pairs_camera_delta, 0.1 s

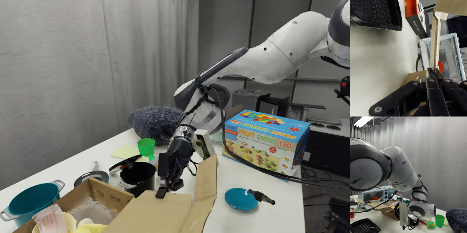R -32 187 443, -32 54 -78, -34 -83 -44, 4. Camera 452, -1 -95 -32

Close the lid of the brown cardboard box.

position x=-7 y=-21 z=+0 rotation rx=-12.3 ry=+7.6 rz=-12.1 grip=-4
